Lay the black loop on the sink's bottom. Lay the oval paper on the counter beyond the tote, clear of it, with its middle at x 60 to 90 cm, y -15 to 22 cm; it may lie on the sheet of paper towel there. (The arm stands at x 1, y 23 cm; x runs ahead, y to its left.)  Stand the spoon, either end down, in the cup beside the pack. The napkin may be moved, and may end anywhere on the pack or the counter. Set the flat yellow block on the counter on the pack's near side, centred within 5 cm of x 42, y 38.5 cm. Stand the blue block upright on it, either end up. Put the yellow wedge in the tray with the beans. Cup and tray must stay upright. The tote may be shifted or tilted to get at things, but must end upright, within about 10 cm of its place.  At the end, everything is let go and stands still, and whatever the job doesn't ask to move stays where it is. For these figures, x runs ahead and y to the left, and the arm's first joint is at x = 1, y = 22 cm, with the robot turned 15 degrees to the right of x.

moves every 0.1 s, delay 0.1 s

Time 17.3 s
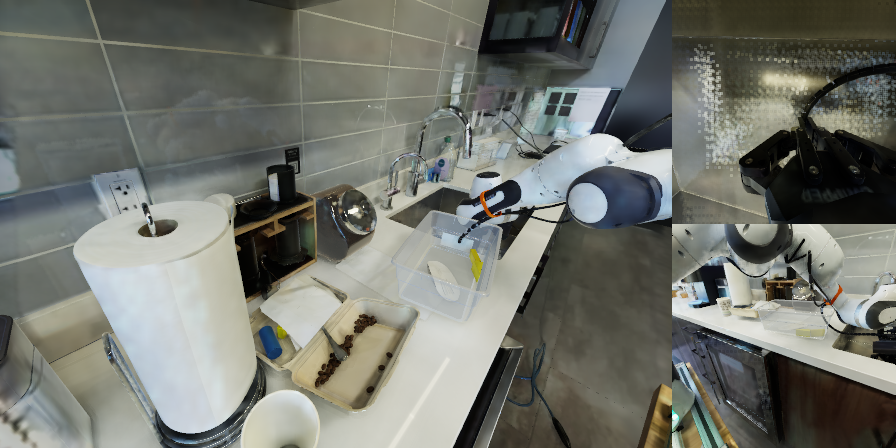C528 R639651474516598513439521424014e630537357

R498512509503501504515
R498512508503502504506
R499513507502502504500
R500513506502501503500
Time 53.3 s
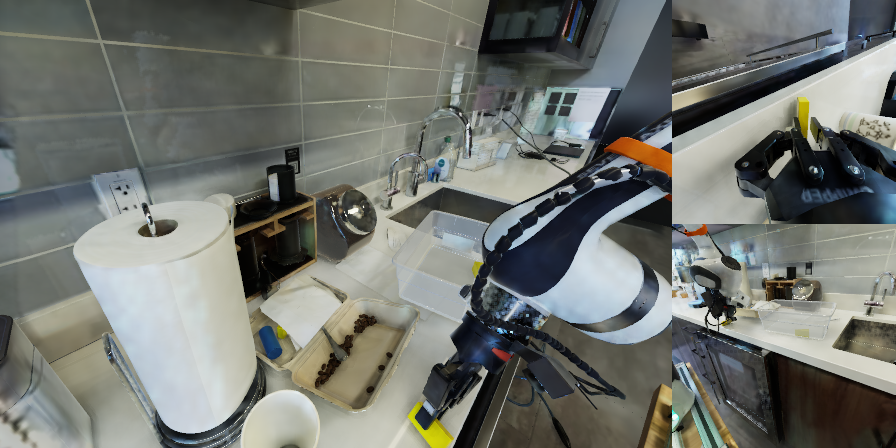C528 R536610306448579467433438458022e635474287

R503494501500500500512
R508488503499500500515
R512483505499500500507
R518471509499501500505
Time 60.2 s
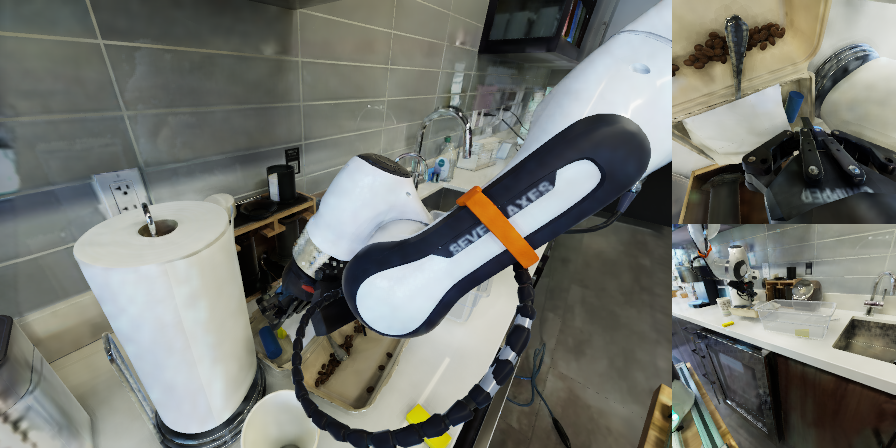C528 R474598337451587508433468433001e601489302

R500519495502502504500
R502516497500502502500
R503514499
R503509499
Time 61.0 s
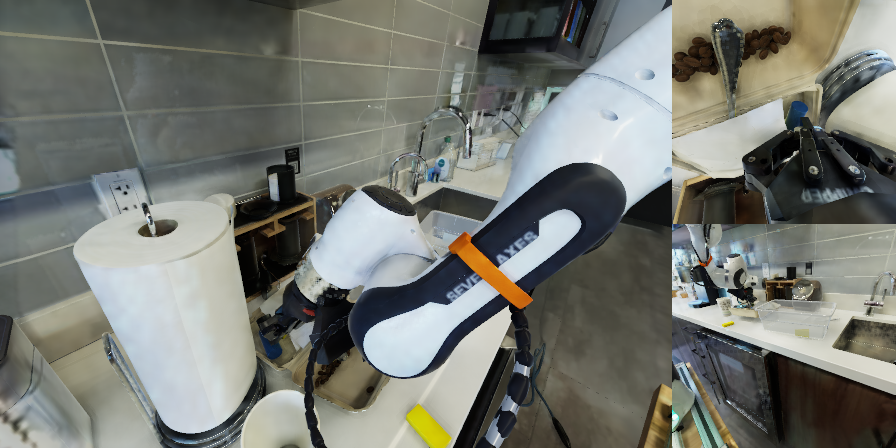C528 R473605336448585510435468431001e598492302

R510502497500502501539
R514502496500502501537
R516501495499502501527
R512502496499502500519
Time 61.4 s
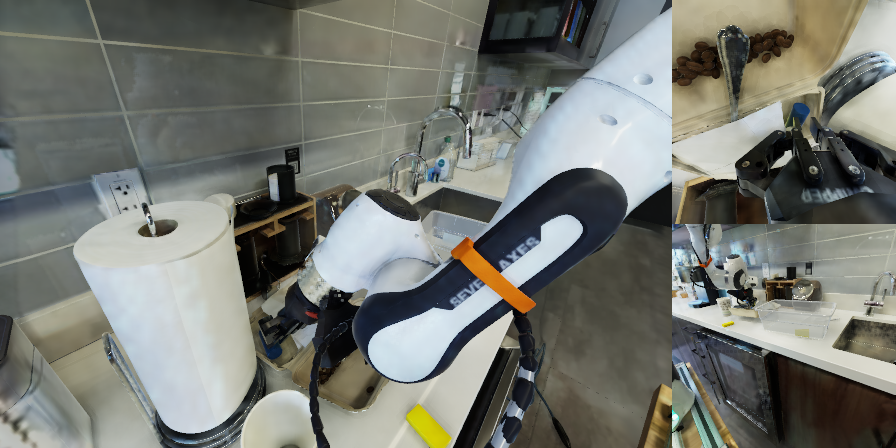C528 R474606336447584511435468431026e598492302

R508503498499502500510
R504505499
R501507500
R498510500
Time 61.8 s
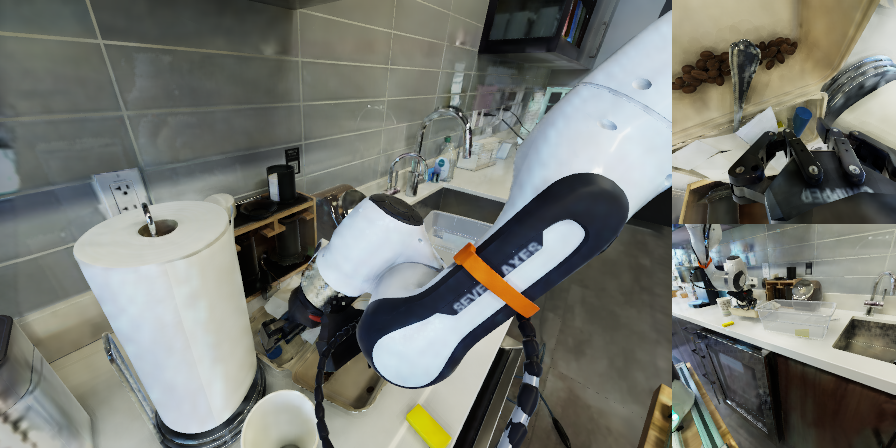C528 R475607336448584511435468431040e597492302

R496513500
R494514501
R491513501
R491510502
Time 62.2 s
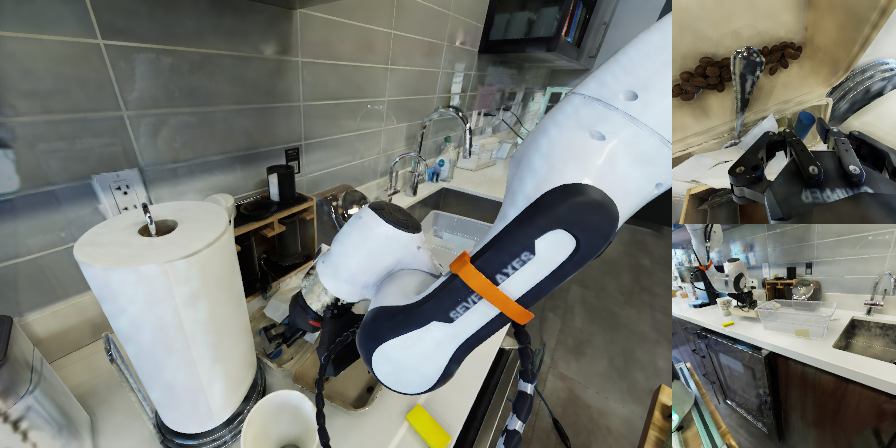C528 R475610336448585511434469431040e596493302

R492507501
R494506500
R495505499
R495505499
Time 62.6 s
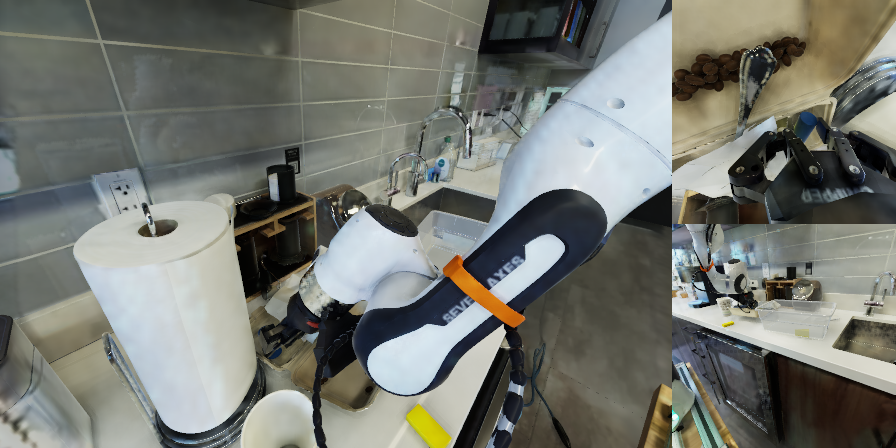C528 R475611336448584511434469432040e595494303

R496505499
R496505499499501501460
R497504498499501500460
R498503498499500500463
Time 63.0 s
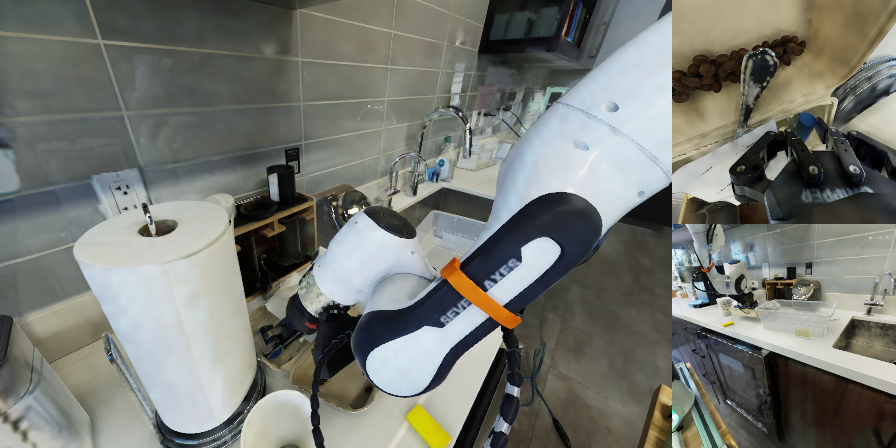C528 R474611336447584511434468432034e594495303

R499501499500500500471
R500501499500500500471
R501501499500500500471
hold
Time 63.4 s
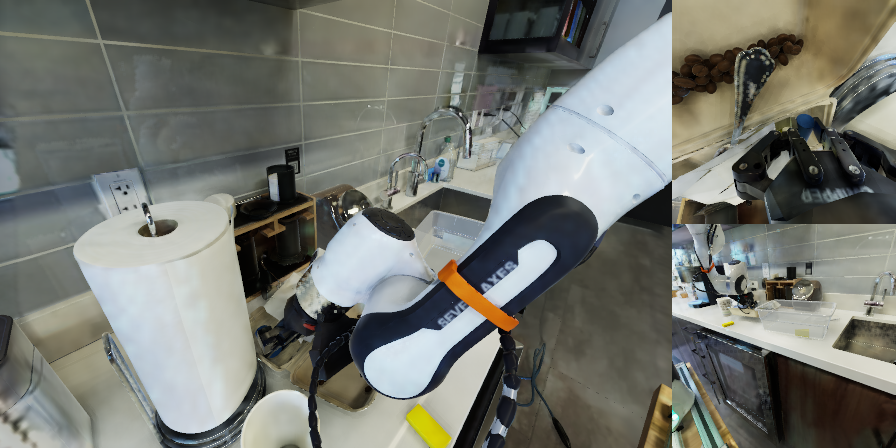C528 R473612336447584511434467433030e594495303

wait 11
R505491499
R509481498
R515464496
R522447494500500499490
R534436490497505492490
R545431486495510486490
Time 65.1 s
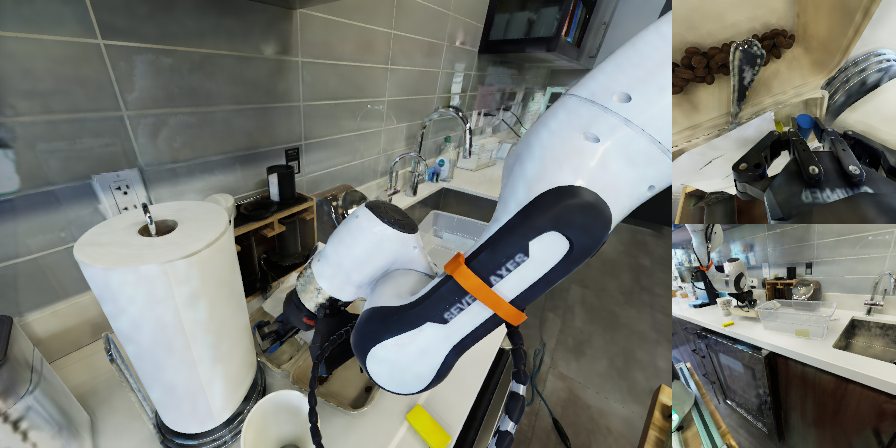C528 R473606336447584512434467433029e597492301

R552435481493517479490
R556442477492521474490
R557451475488525474490
R554456477485527477490
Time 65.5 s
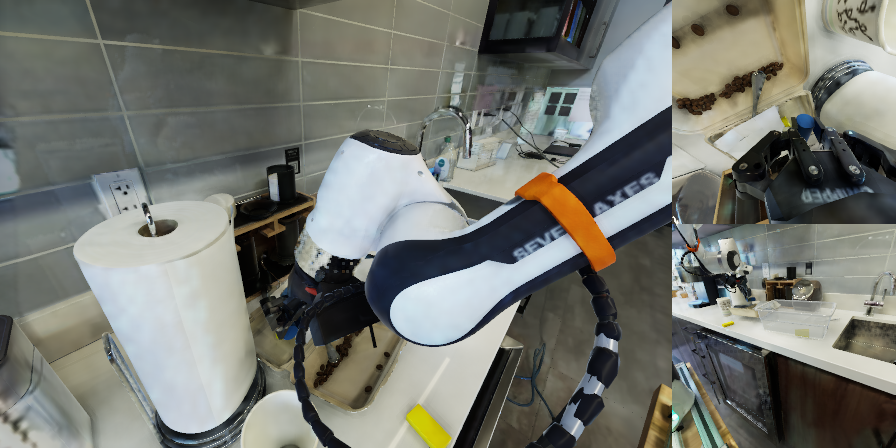C528 R485591330467594512418478446029e607483293

R552464479480529484490
R550470478476531491490
R548476475471532499490
R548479473469532504490
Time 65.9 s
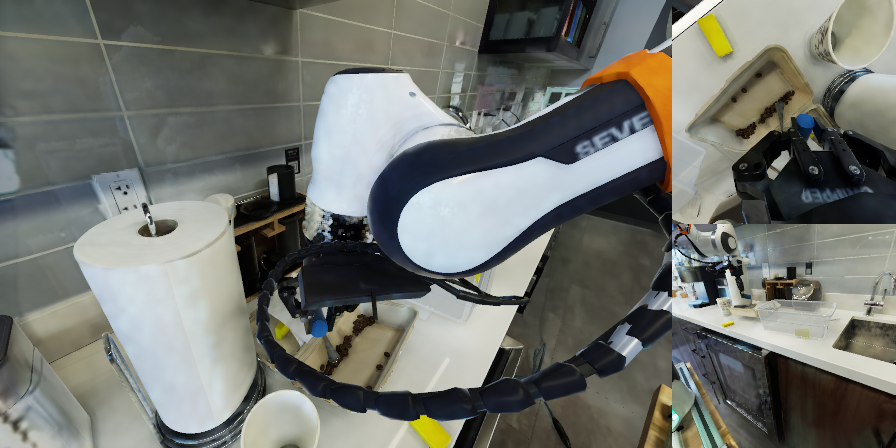C528 R497583325484599502404485477029e615479290

R550482473468531510490
R551484473469531513490
R550484473470531516490
R547484474472531518490
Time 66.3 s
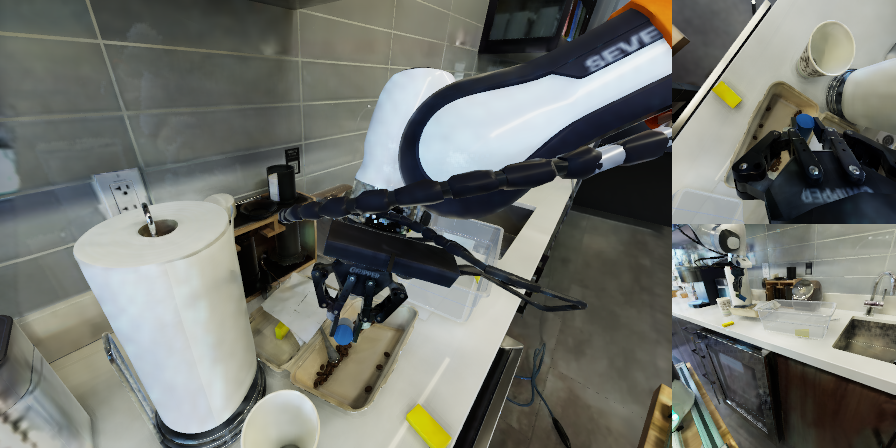C528 R507582319474594477404478517029e624476289

R546484474473531519490
R545485475473531520490
R545485476474531520490
R545484476474531521490
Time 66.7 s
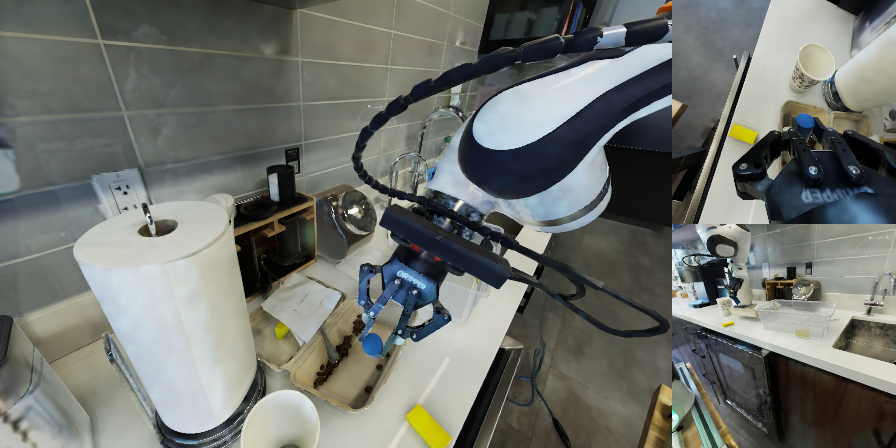C528 R517581314451579464420475555029e638473285

R546487475475530521490
R546490473475530521490
R543499475479526518490
R539507477483522516490
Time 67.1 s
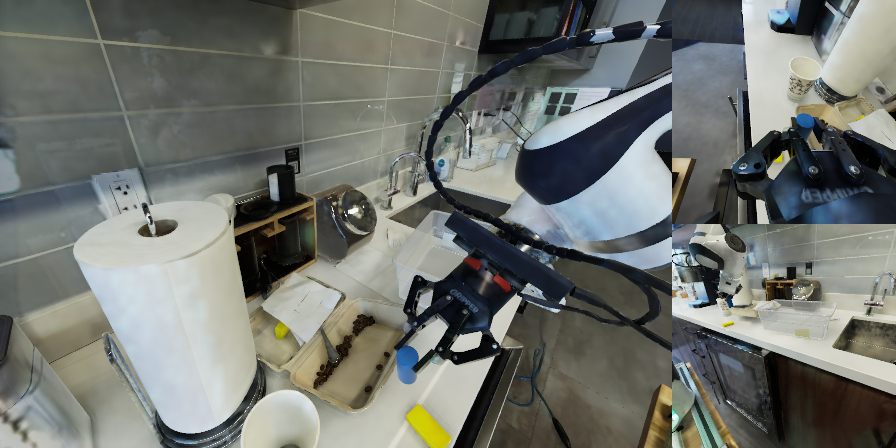C528 R528582309428559465447485583029e652473281

R530518483490514512490
R521527487496508509490
R512524491499503508490
R504520494500501507490
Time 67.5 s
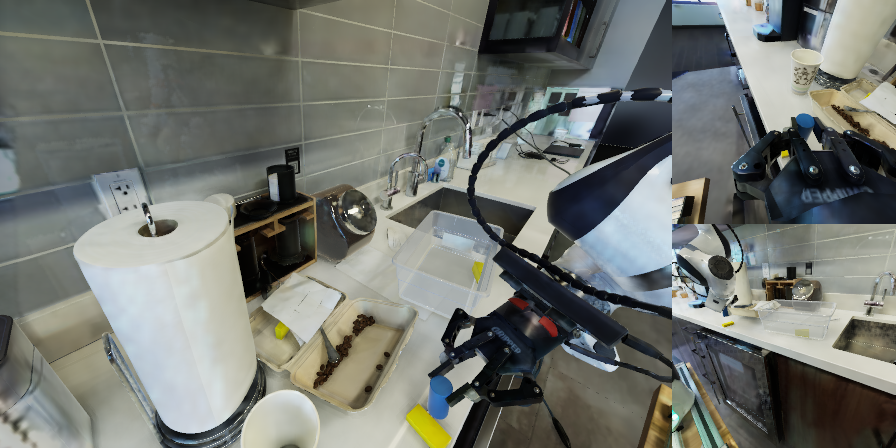C528 R539591304419551470461492592029e657474281

R499509498500501507490
R495500500501501507490
R494493501501501507490
R493488502501501507490
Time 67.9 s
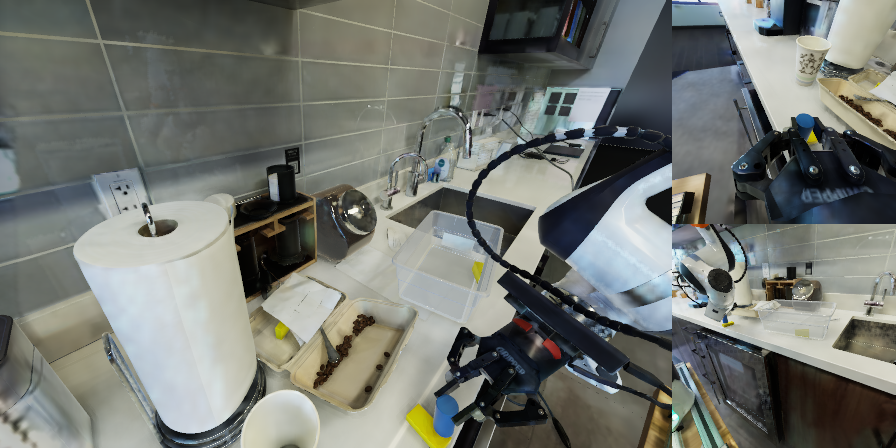C528 R541598303419551470461493592029e652473283

R492486502501501507490
R492486502501501507490
R494488503501501506490
R496490503501501504490
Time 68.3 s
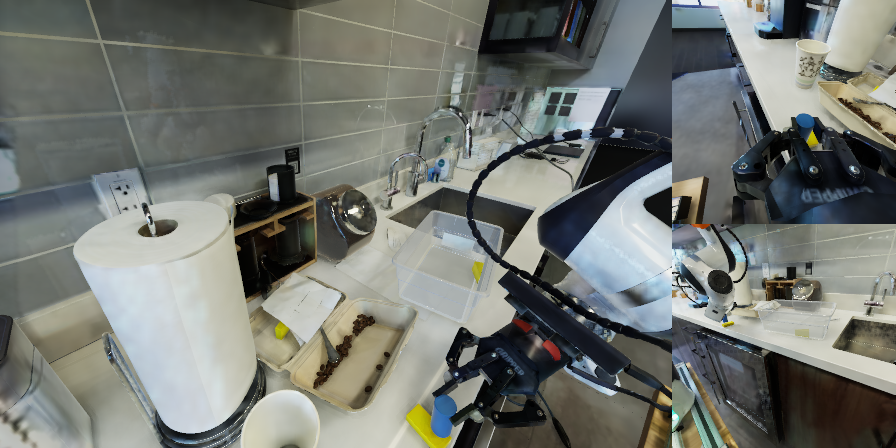C528 R540597303418548470462491592029e651473283

R499493503
R500495502
R501497501
hold
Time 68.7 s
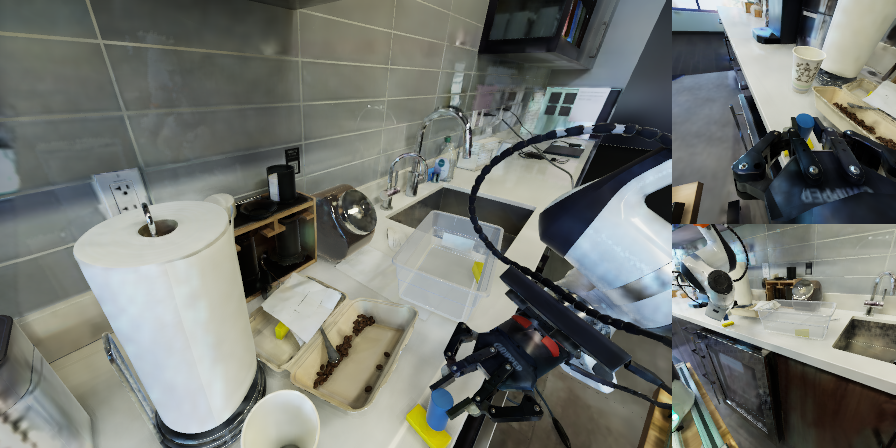C528 R539595304416546471463490592029e652473283

R502501498
R502502497
R502502497
R502502497
R502502497
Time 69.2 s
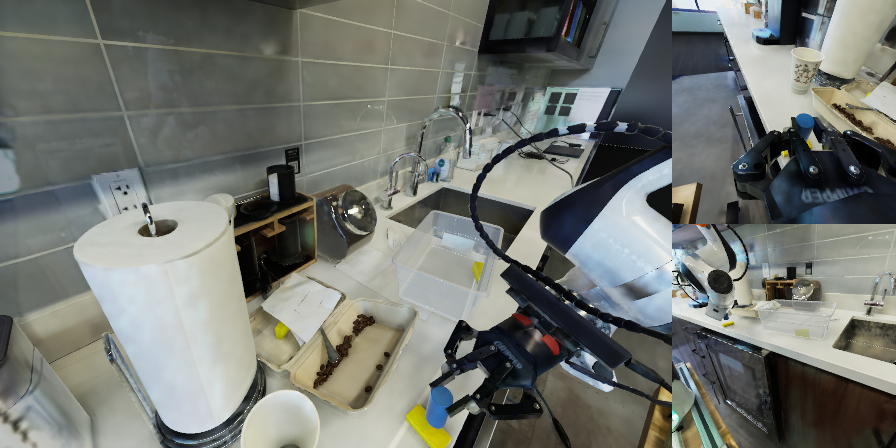C528 R539594304416546471463489592029e652473282

R501501498
hold
hold
hold
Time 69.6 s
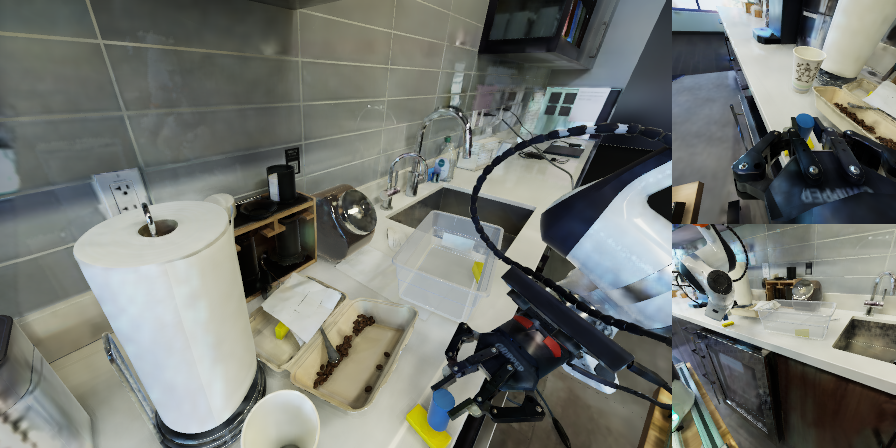C528 R539595303416546471462490592029e652473282

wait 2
R499504502498500502490
R497509503496500504490
R497512504495500504490
R497517506496500503490
R498518506
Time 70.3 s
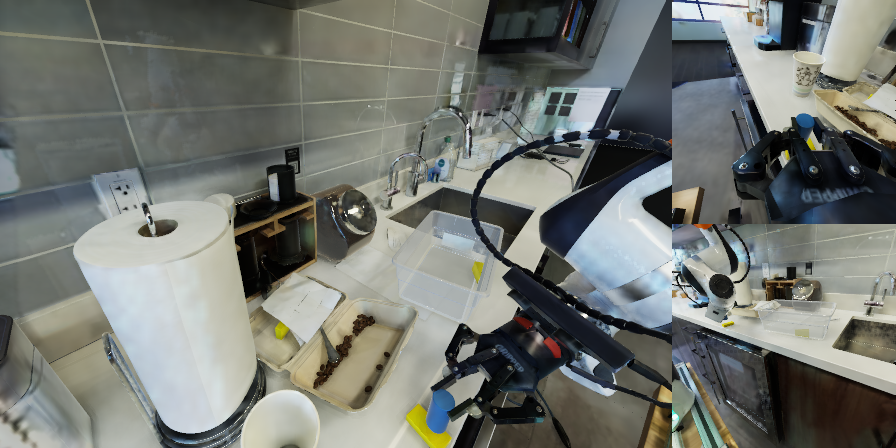C528 R539595303415542469463492592029e651473283

R497517506
R496515506
R495513507
R495511507
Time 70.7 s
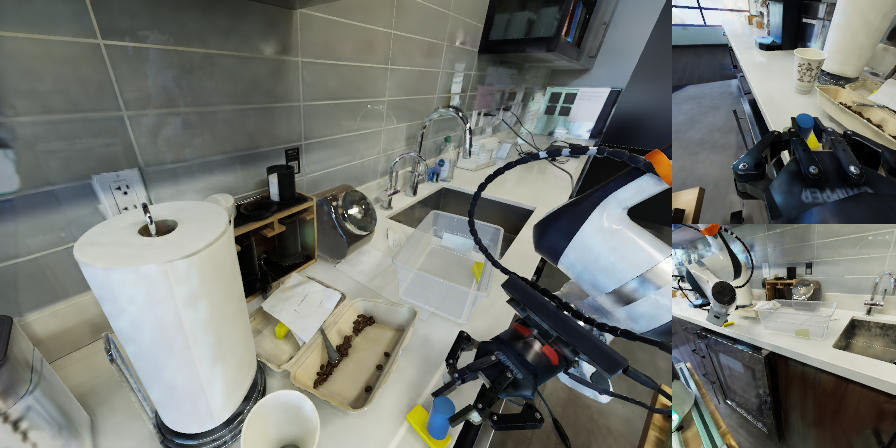C528 R540598302414540468463493592029e646473285

R494509508
R494508508
R495507508
R495506508
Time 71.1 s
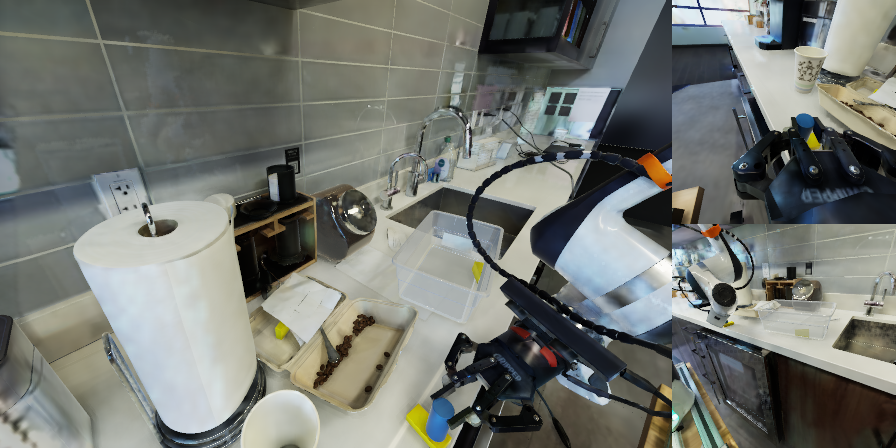C528 R539599302414540468462493592029e645473286

R495506507
R496506506501500500522
R497506503500500500522
R498504501500500500522
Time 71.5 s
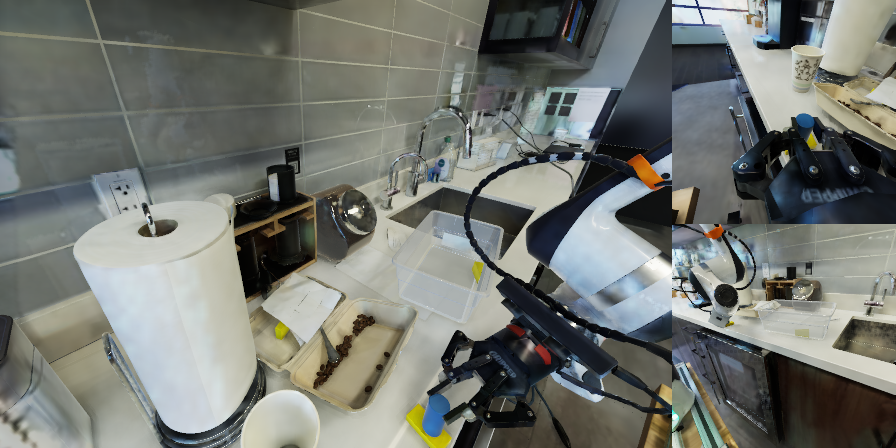C528 R539600304414540469463492593033e643473287

R499502499500500500514
R499500498500499500505
R500498497
R500498497
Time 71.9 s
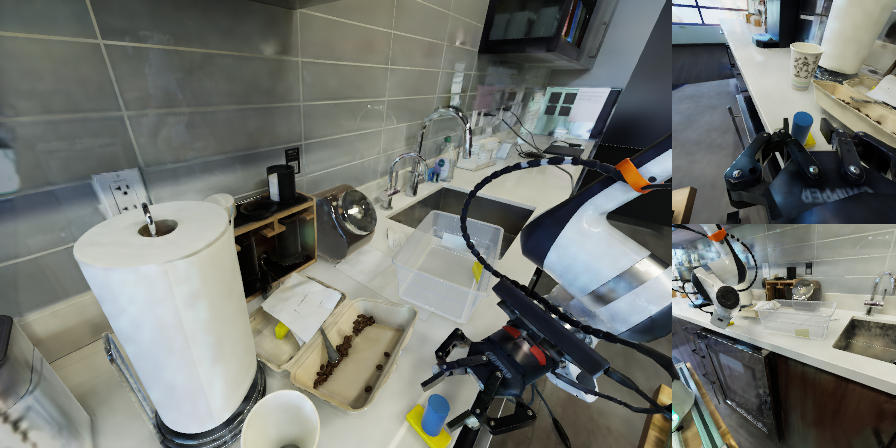C528 R538601305414540469463492593051e641473288

R501498498
R501498499
R501498499
R501498499
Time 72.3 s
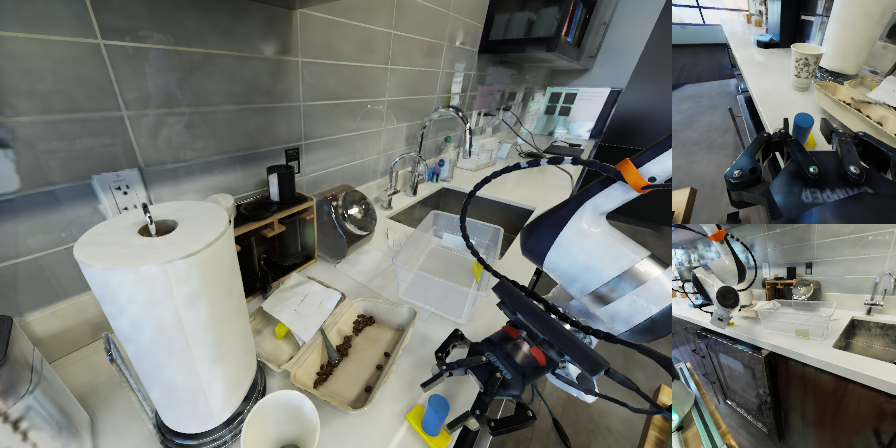C528 R538601305414540469463492592051e641473288

R501498499
R501498499
R501498499
R501498499
R501499499
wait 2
R502500499
hold
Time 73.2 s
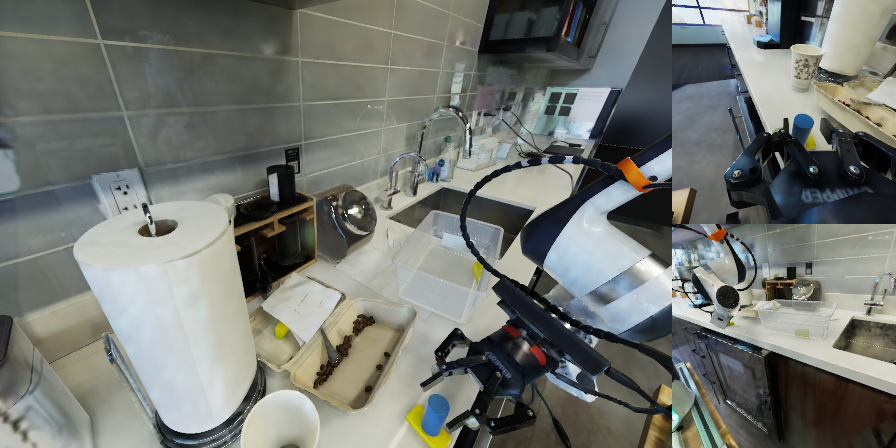C528 R538600304414540469463492592051e641473288

hold
hold
R508494502499501499505
R515488504499501499505
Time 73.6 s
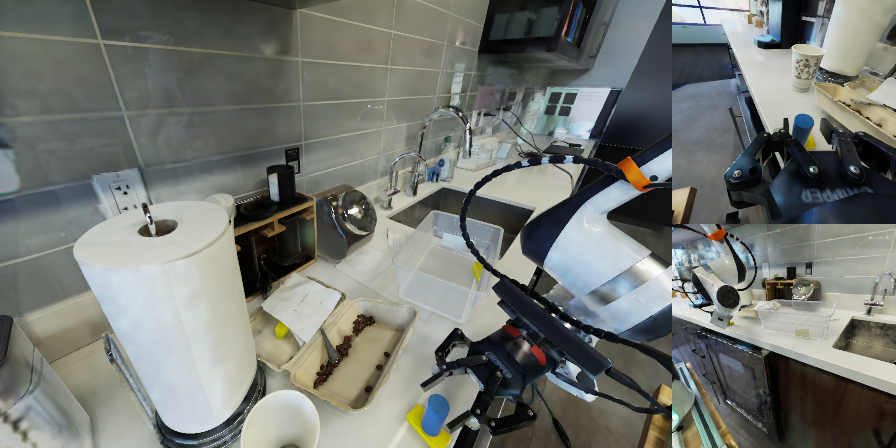C528 R538600304414540468462492592051e642473287

R520478508501501498500
R523471512502502496500
R521455516505503490500
R519441519508504484500
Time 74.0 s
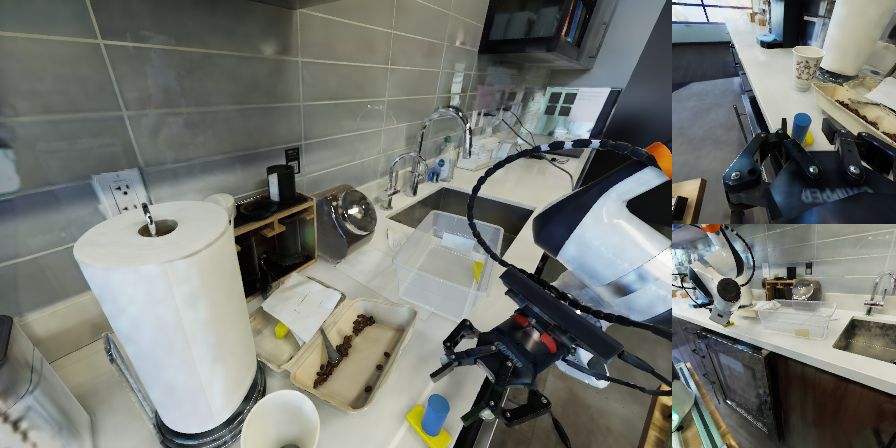C528 R542596306416543467460494592056e651474284

R517429525511503478500
R517423531514502475500
R523436547515498474461e527516443
R527450562516494472461e491503463
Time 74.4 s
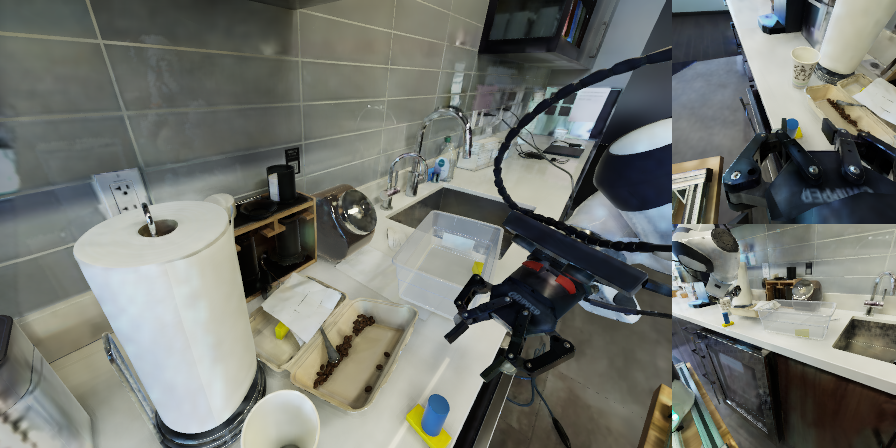C528 R547578311428562469456494590055e671477271

R533474577513485471463
R535494588510479471473
R532510593507474471482
R527519596505471470492
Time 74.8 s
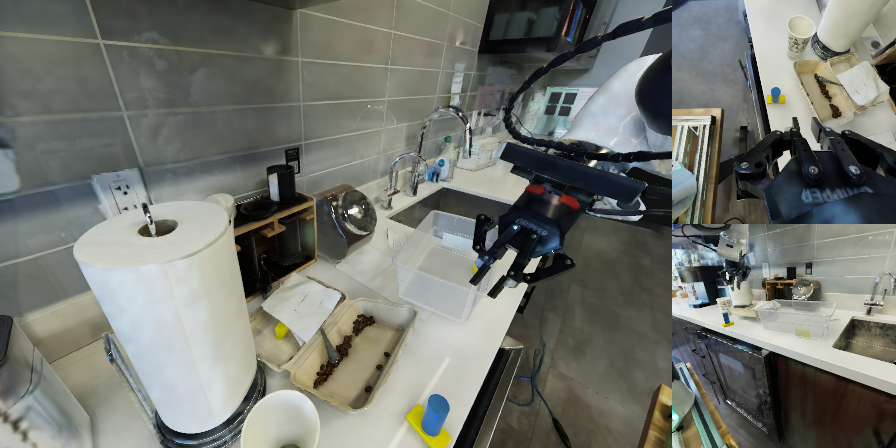C528 R559566331451583475443490581020e669478265

R524522596504468470500
R522521595504466471500
R522518595504466471500
R522516594503466472500
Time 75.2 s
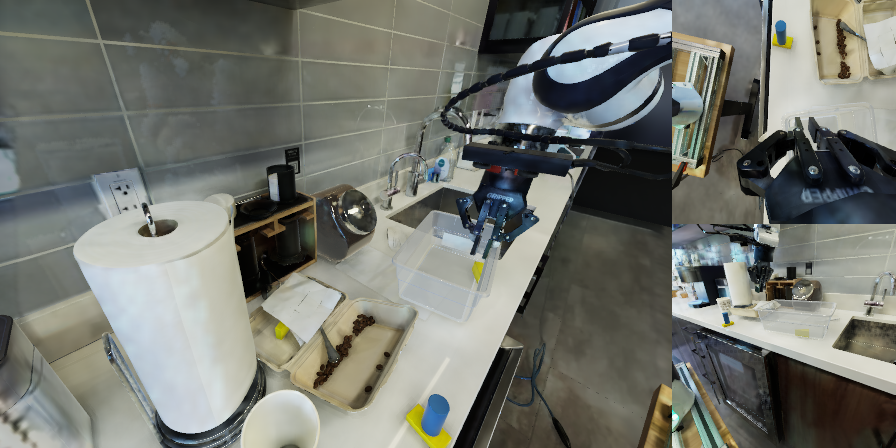C528 R570570358485596475421503562016e650473282

R523514594503466472500
R524514594503466473500
R523516587502469475500
R521519579501472478500
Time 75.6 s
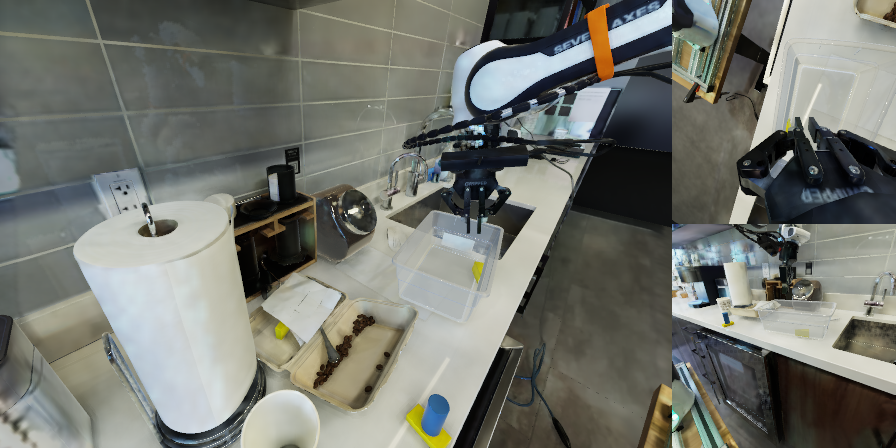C528 R580572385519597486410523536016e633476298

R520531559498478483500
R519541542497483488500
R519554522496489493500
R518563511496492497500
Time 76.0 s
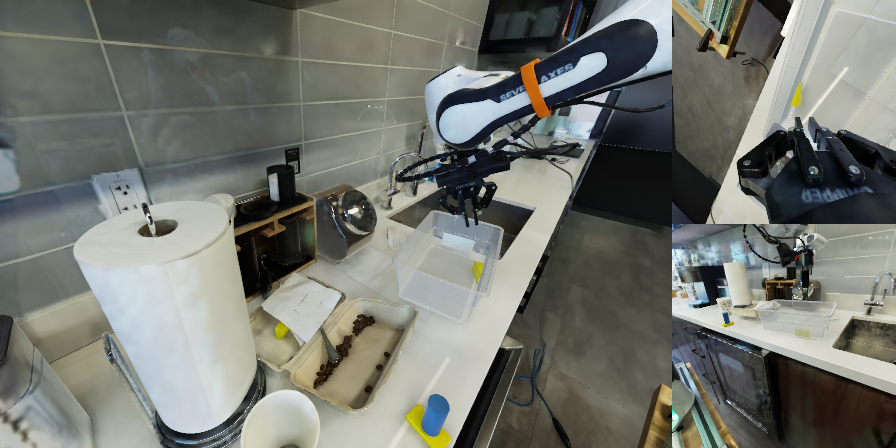C528 R589579402538592494410539521016e624481309

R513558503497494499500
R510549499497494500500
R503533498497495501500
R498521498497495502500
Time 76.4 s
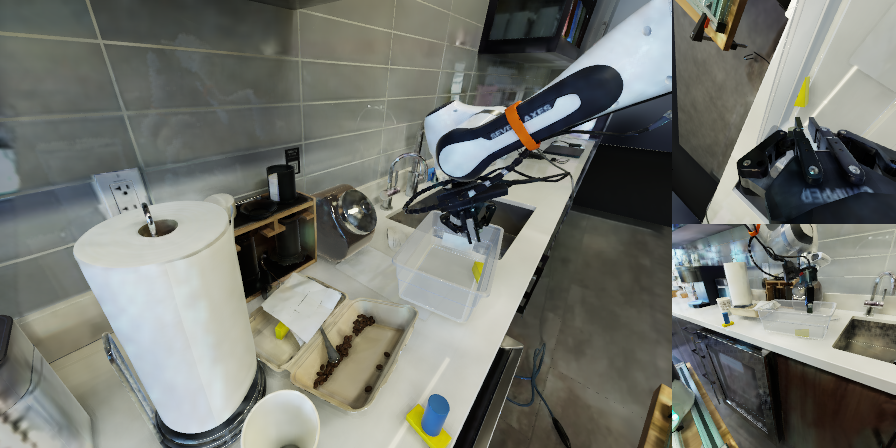C528 R595592404541591494411542519016e621484312

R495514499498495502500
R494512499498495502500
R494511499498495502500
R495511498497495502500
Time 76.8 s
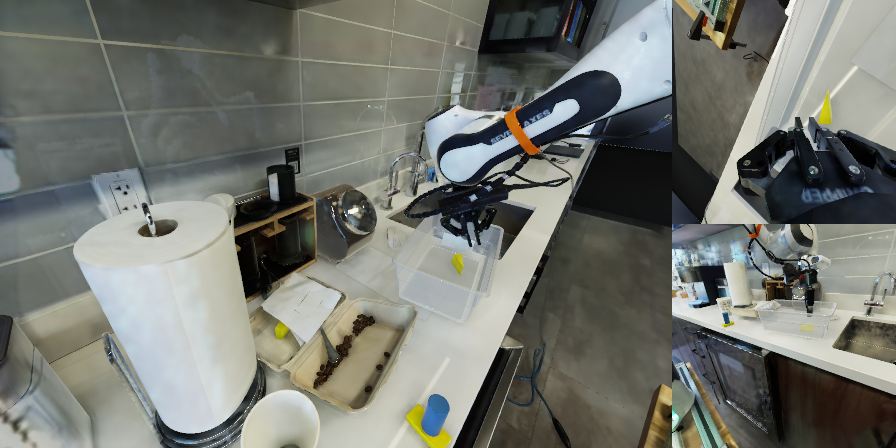C528 R595594404541591494411542518016e621484313

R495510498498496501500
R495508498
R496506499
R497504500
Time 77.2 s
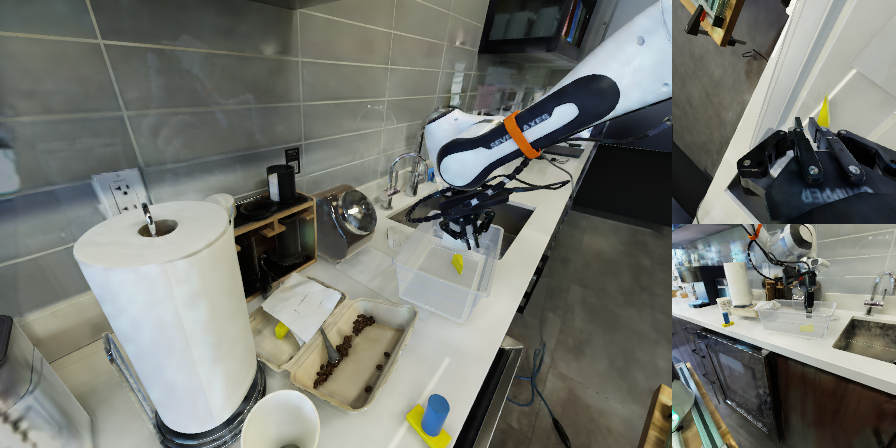C528 R595596404541591495410541514016e621484313

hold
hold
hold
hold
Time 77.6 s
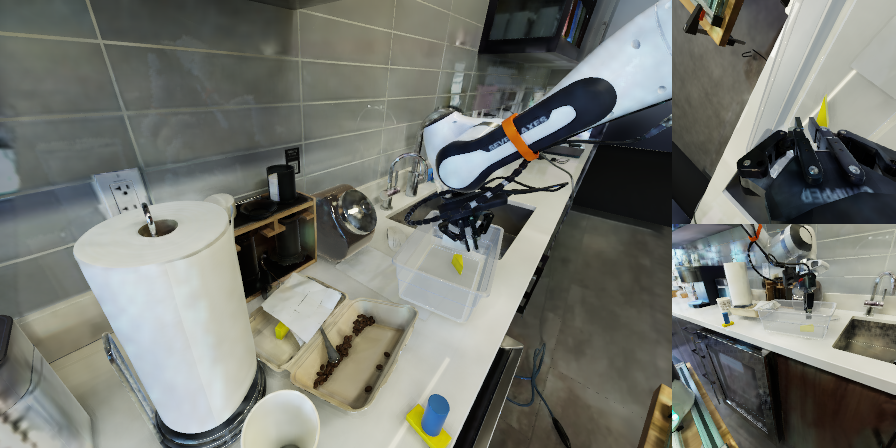C528 R594597404541591495410541514016e621484313

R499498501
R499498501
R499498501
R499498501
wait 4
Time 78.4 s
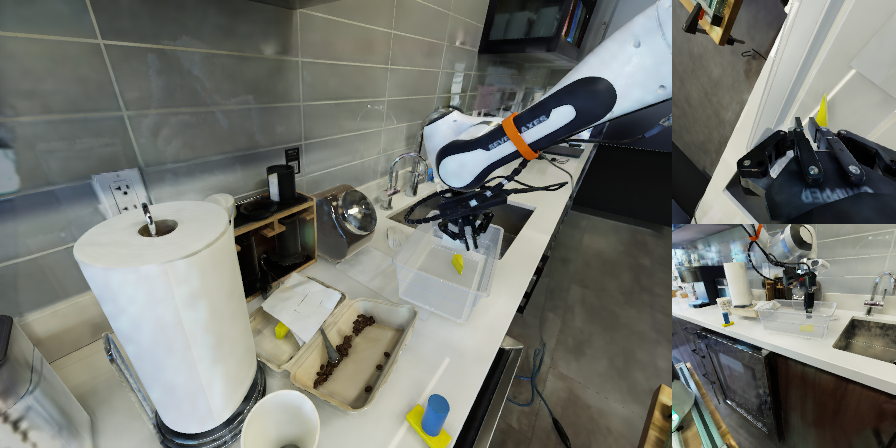C528 R594597404541591495410541514016e621484313

hold
R498502500500503504528
R497503501501505508528
R494506505504509517525
R492508508506511523516
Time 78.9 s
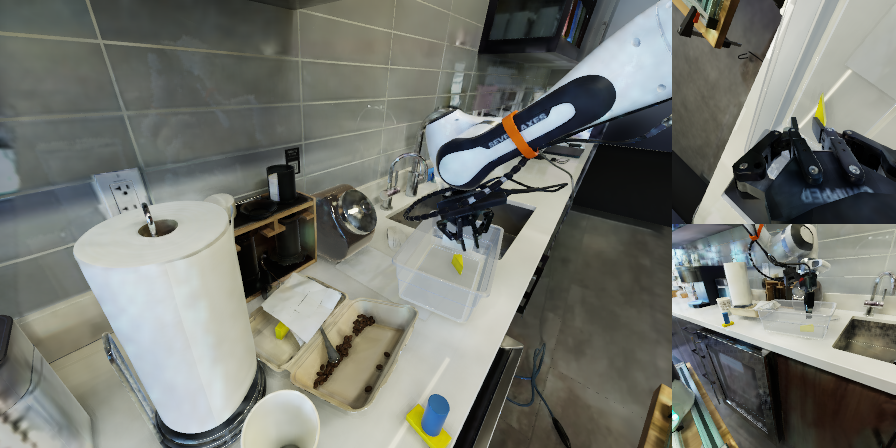C528 R593597405536593494408537517032e622484314

R494508506507512526507
R496507502507512526500
R498504497506510521500
R498502494505507516500
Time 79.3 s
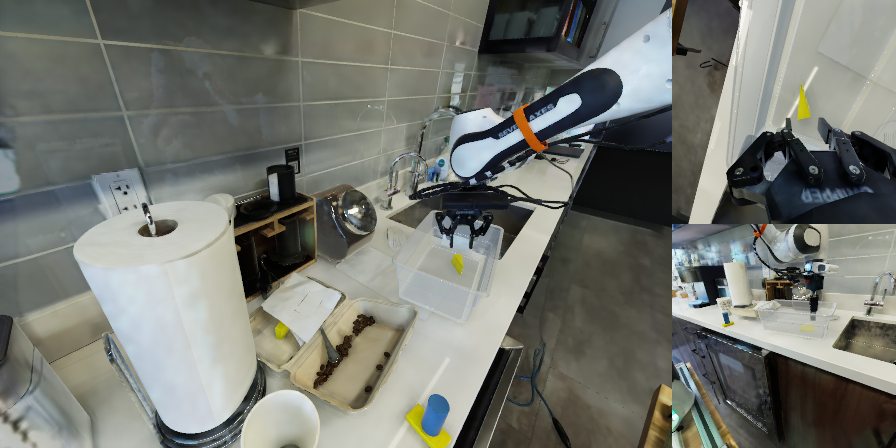C528 R590600410511599496405512530045e625483314

R499500491504504510500
R499500489502502505500
R499499489501501503500
R500499490
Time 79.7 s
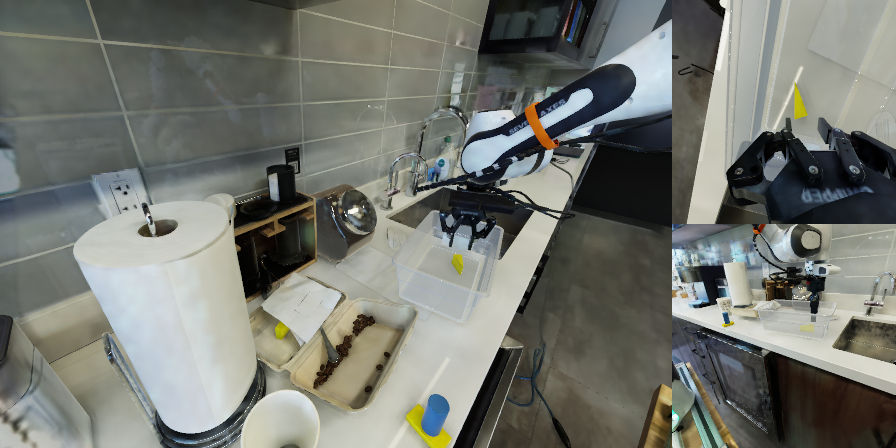C528 R590601410502600499406502535045e628482312

R500499491
R500500491
R500499492
R500499493
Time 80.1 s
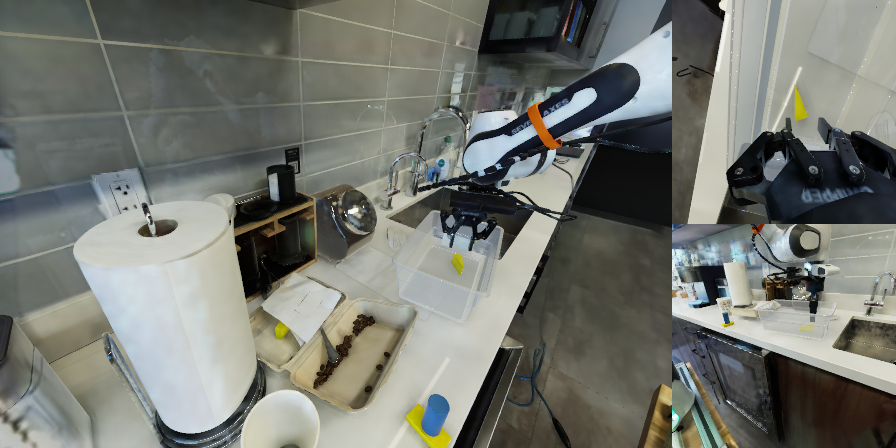C528 R590601409500600499407501536045e629481311

R499499496
R499499498
hold
R499501501
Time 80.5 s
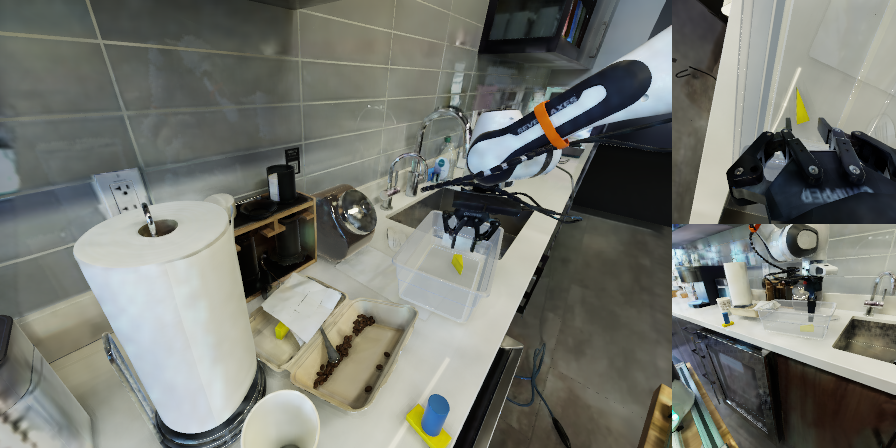C528 R590600408499600499407500536045e630480310

R499501502
R500501502
R500501502
R500501502
R500501502
R500501502
R500501502
R500501502
R500501502
R500501502
R500501502
R500501502
R500501502
R500501502
R499500502
R499500502
hold
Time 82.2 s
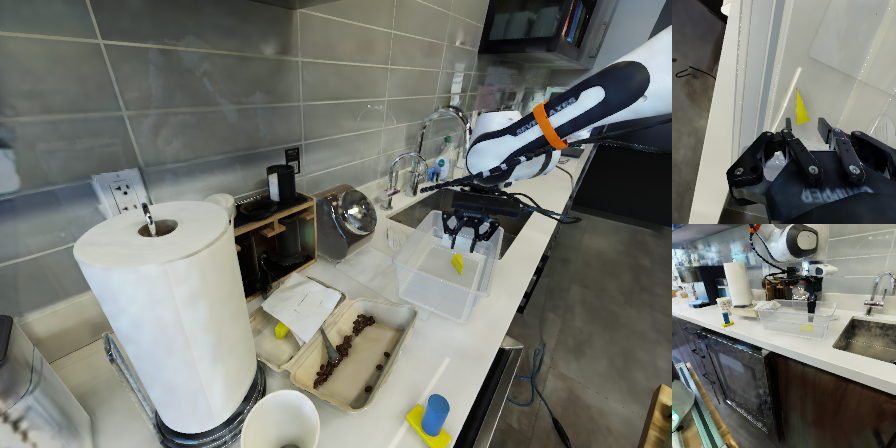C528 R590601408500600499407500536045e629480310

hold
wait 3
R500507501
R500514502
R500522503
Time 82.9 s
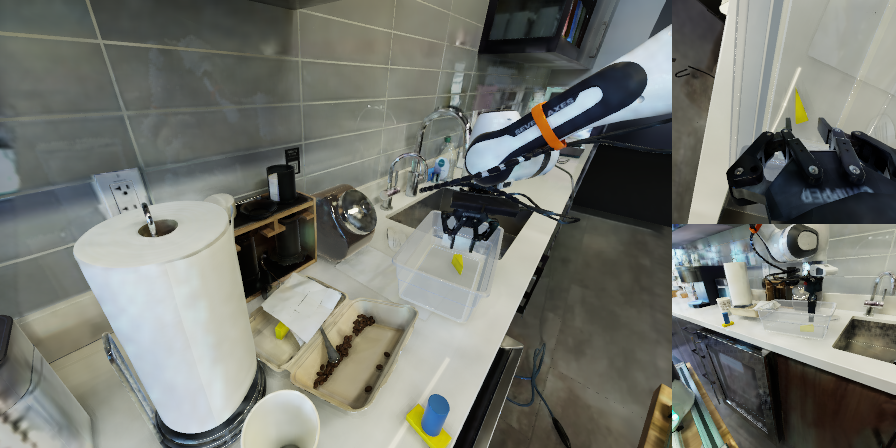C528 R589601408500600499407500536045e629481311

R500527503
R501526502
R501522501
R501516500
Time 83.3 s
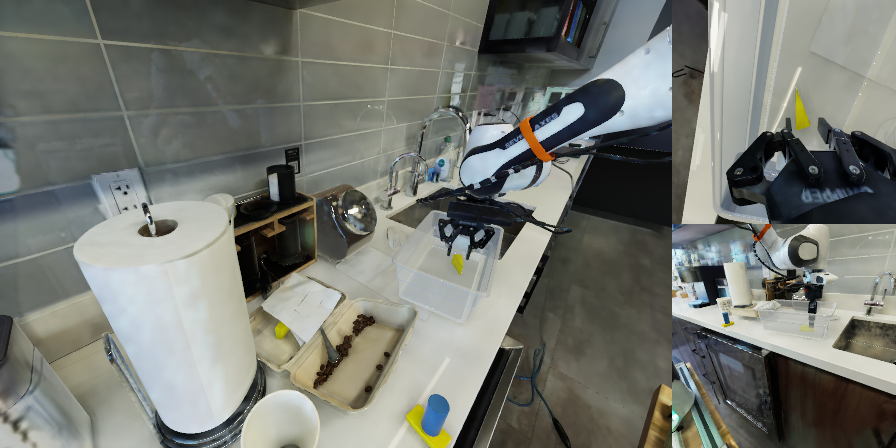C528 R589608409500600499407500536045e626483314

R501512499
R501507499
R501504499
R501501498
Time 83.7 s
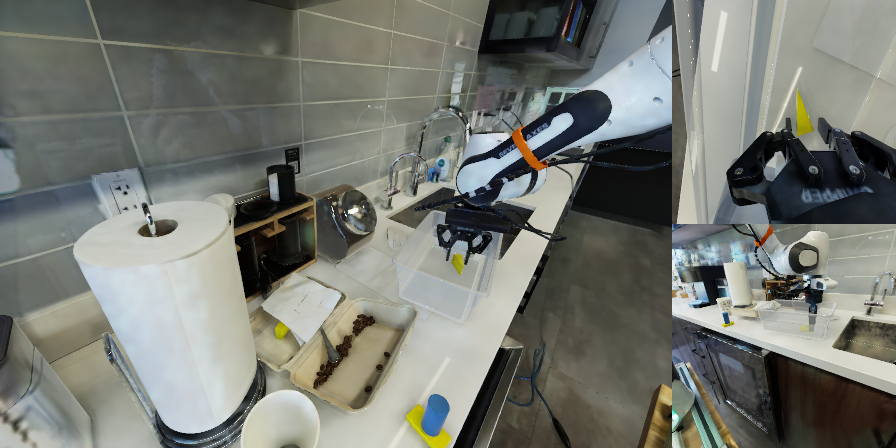C528 R589612409500600499407501536045e625484316

R501500498
R501500498
R501500498
R501500498
R501500498
R501500497501500500460
R501500497501500500460
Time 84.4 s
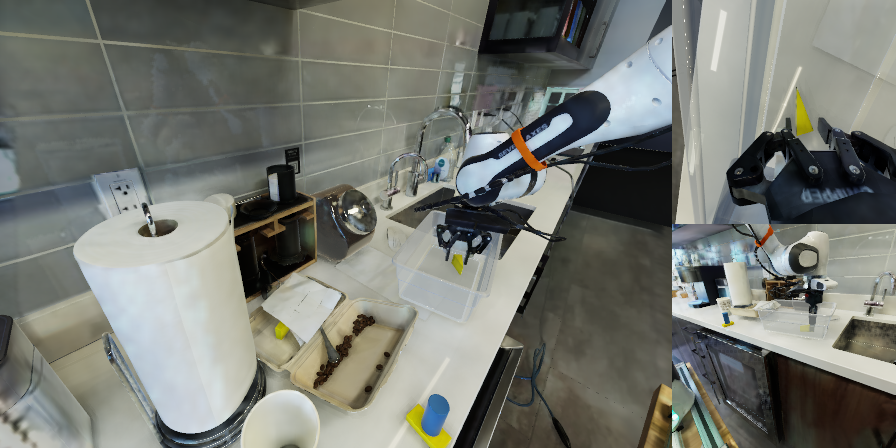C528 R589612410500600499407500536043e625484316

R501500497501500500460
R501499497500500500468
R501498498500500500478
R500497498500500500487
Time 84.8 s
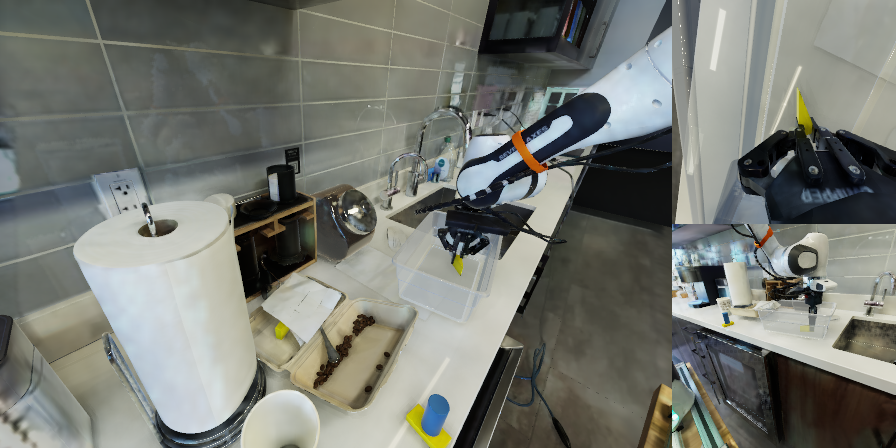C528 R589613409500600500407500536014e625484316

R500497498500500500487
R501497499500500500487
R501498499
hold
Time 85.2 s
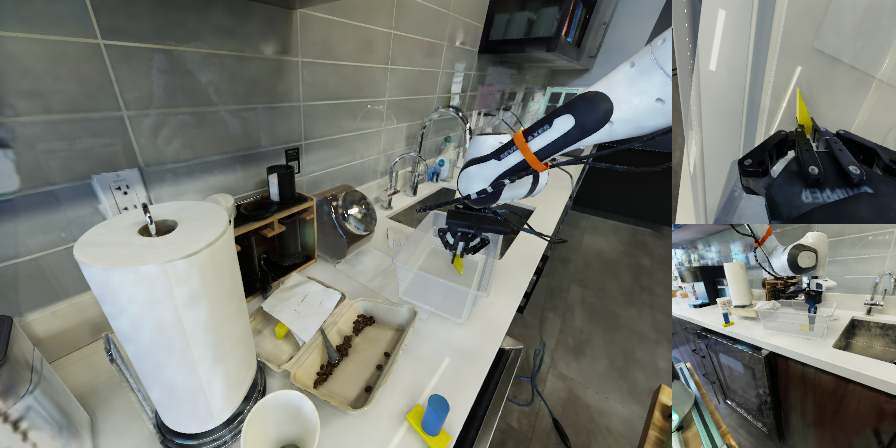C528 R589612409499600500407499536013e625484315

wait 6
R501490500
R501480500
R501455500
R501433499
